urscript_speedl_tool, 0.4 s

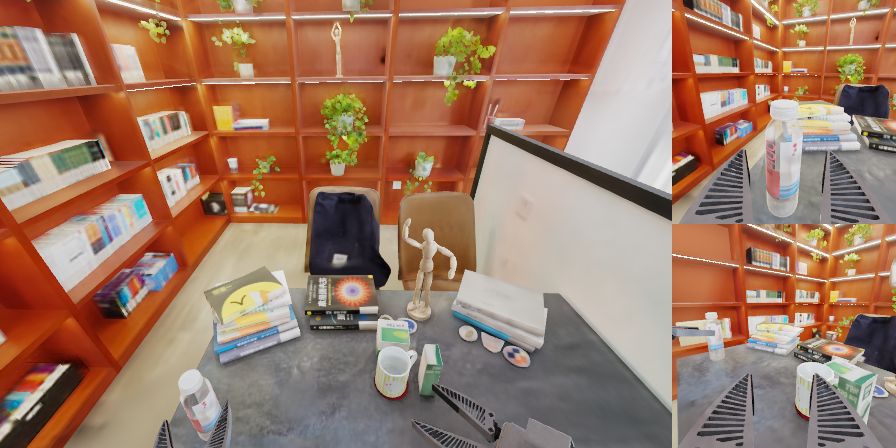R 174 568 272, -73 20 65, 66 0 75, 76. L -274 585 264, -30 22 93, 95 -1 31, 100. Base. Camera 716, -1 50 86, 100 1 0

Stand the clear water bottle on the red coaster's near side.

speedl(in_tool([0.000, 0.000, 0.000, 0.00, 0.00, 0.00]), a=5) # right
rq_move(89) # right
speedl(in_tool([-0.005, -0.013, 0.033, -0.15, 0.10, 0.04]), a=5) # left
rq_move(43) # left
set_base([0.000, 0.000, 0.000])
